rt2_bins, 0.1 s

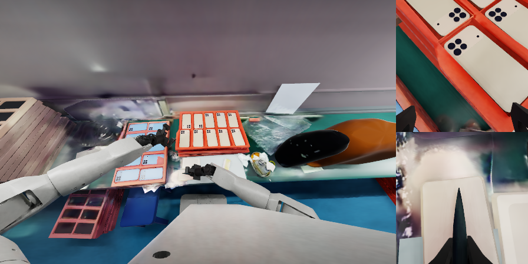R 313 125 51, 3 69 -72, 100 -4 0, 13. L 528 255 234, 54 -44 -72, -63 -78 0, 85. Base. Head 0 60. Camera 161 58 929, 51 0 -86, 0 -100 0

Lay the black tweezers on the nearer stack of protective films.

0 128 127 124 127 129 128 255 128 128 128 128 128 128 15 128 128 128 128 128
